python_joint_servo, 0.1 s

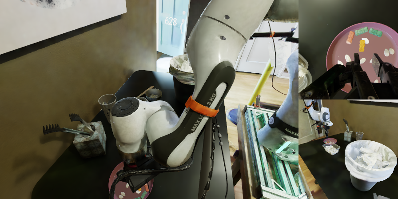R joints 26 37 9 -111 -7 148 71, 505 355 89, -2 3 -100, 54 84 1, 28. Camera 352 564 655, 32 -72 -61, -93 -38 -3
arm.servo_j([0.449, 0.646, 0.152, -1.940, -0.124, 2.579, 1.238])
arm.gripper.move(0.028)

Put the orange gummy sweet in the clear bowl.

arm.servo_j([0.484, 0.679, 0.119, -1.904, -0.154, 2.569, 1.287])
arm.gripper.move(0.027)
